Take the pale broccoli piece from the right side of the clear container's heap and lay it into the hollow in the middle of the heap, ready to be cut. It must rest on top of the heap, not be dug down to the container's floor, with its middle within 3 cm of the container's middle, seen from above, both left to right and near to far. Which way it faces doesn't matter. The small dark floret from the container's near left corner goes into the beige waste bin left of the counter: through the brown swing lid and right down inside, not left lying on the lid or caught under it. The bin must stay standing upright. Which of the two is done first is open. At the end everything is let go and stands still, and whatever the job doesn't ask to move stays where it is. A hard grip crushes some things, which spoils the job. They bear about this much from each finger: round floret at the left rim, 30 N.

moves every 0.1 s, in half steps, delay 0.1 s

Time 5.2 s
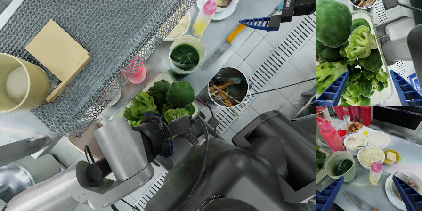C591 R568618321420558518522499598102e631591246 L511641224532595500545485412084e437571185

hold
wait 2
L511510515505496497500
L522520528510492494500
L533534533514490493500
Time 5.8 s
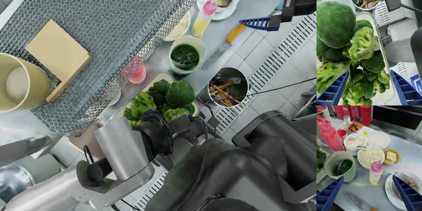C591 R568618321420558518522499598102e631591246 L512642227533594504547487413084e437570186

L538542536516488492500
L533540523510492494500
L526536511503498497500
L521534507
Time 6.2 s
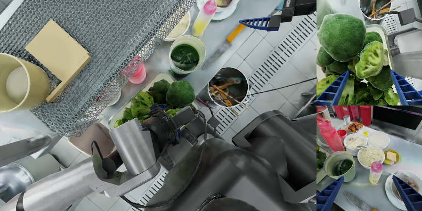C591 R568618321420558518522499598102e631591246 L518649234536592515553493415084e439575188

L517534506500498498500
L516534504
L514536501e510534511
L508522500498500500468e505526505
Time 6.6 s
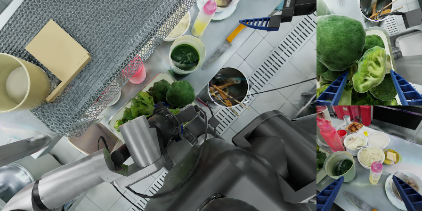C591 R568618321420558518522499598102e631591246 L521656235537592516553494415084e440579191

L505508497498500500468
L502500499500500500480
L502500499500500500487
L502500499500500500487
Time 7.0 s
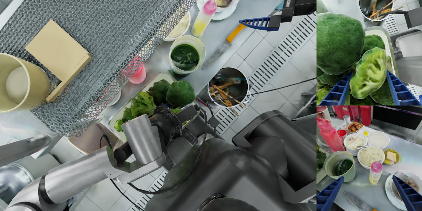C591 R568618321420558518522499598102e631591246 L521658235537592516553493416066e441581192

L502500499500500500487
L495482497498498500490
L489464493497496497490
L484456498497494497490
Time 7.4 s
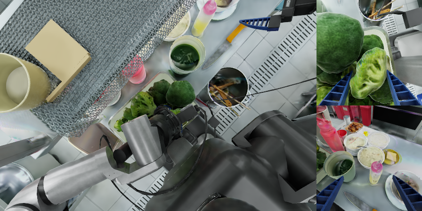C591 R568618321420558518522499598102e631591246 L521656234537592515554492416066e440581191

L482458498497494497490
L490474500
L496490501
hold
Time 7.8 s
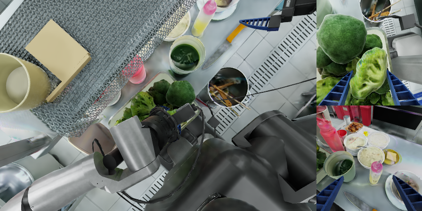C591 R568618321420558518522499598102e631591246 L519649234538591514557489418066e438577188

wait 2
L474500496499492504490
L451502490499482506490
L433506487498476508490
L430510485496476509490
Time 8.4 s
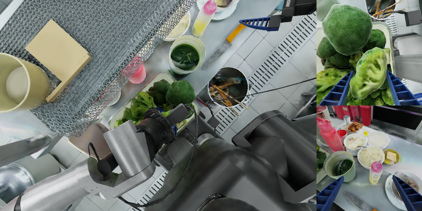C591 R568618321420558518522499598102e631591246 L513649233535592517563490423066e436576185

L448508487497482505490
L467516492497488503490e487512478
L473524491498490501490
L483530494498494501490
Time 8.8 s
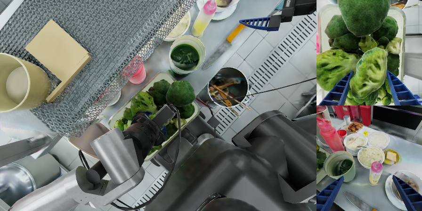C591 R568618321420558518522499598102e631591246 L503652231529594519572492431066e432576179

L491532496
L499534496500498500490
L499536498
L503522497499498498514
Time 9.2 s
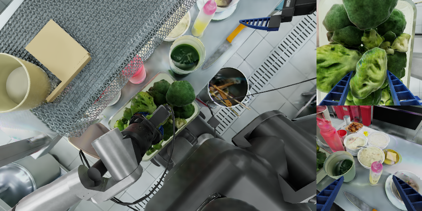C591 R568618321420558518522499598102e631591246 L501658230527594519574492433066e431579178

L500510498499498498510
L500502500500498500507
hold
hold
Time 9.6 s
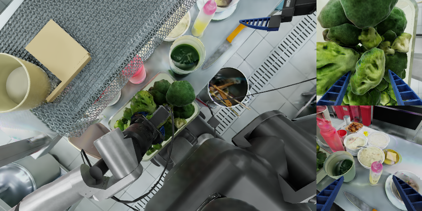C591 R568618321420558518522499598102e631591246 L501659230528594519574491434075e431580178

hold
L497476495498496500500
L495448488497494497500
L492434490497492495500e491476479
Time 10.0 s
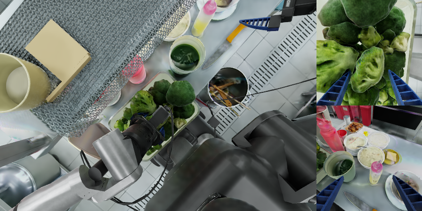C591 R568618321420558518522499598102e631591246 L501657229528594518575490435075e431579177

L492436490497492497500e493478480
L497462495
L500486500
hold
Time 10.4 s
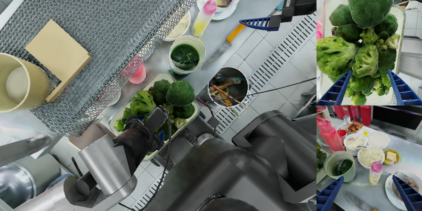C591 R568618321420558518522499598102e631591246 L500647227529594517578487438075e430575174

hold
L496500491497492497464
L493502480493484496464
L487504468487476493477
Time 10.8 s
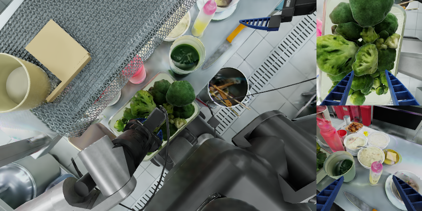C591 R568618321420558518522499598102e631591246 L499647226529594517580486442054e429575173

L485508461484472492495
L483508459482468491500
L484508457482468491500
L482510456482470491500
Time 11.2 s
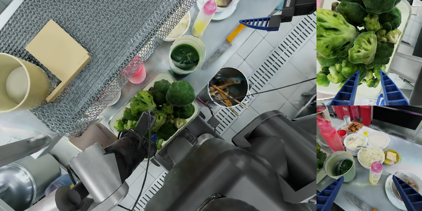C591 R568618321420558518522499598102e631591246 L496648218531594512589475462040e427575166

L484512457482468489500
L484514457482468489500
L485514459484470492500
L490510473489480495500
